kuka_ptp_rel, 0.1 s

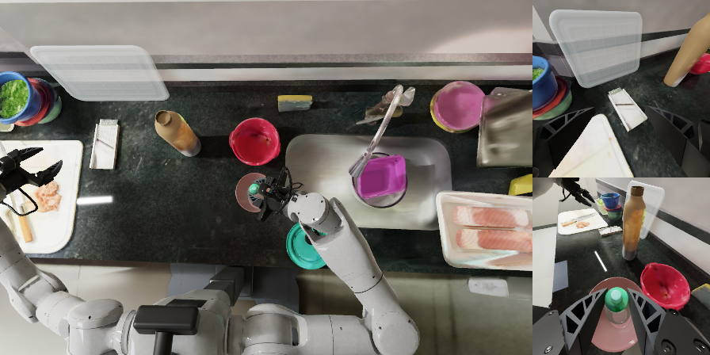R joints 55 -3 -46 -124 70 40 40, 369 -153 243, 32 69 -65, 91 -42 1, 30. L joints 78 -33 -120 -75 -4 37 -83, 463 512 189, 70 -42 -58, -49 -87 3, 90. Camera 242 -198 1173, 17 1 -98, 3 -100 -1

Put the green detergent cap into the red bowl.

R: PTP_REL {A1 0.68, A2 -0.40, A3 0.55, A4 0.41, A5 0.94, A6 0.96, A7 0.62}
R: GRIP(17.8)
